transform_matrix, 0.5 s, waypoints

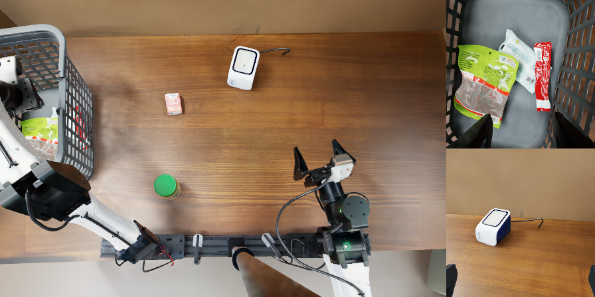R 245 -212 192, 98 18 -4, 18 -98 -3, 104. L 353 524 250, 29 16 -94, 31 -95 -7, 45. Camera 26 33 893, 30 0 -95, -1 -100 0
right matrix: 0.042 0.182 0.982 0.245 -0.020 -0.983 0.183 -0.212 0.999 -0.028 -0.038 0.192; gripper: 0.104
left matrix: 0.906 0.310 0.287 0.353 0.273 -0.948 0.162 0.524 0.323 -0.068 -0.944 0.250; gripper: 0.045

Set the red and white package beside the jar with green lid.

right matrix: 0.040 0.183 0.982 0.244 -0.020 -0.983 0.183 -0.212 0.999 -0.027 -0.036 0.192
left matrix: 0.978 0.148 0.150 0.396 0.156 -0.987 -0.048 0.510 0.141 0.070 -0.988 0.098; gripper: 0.044
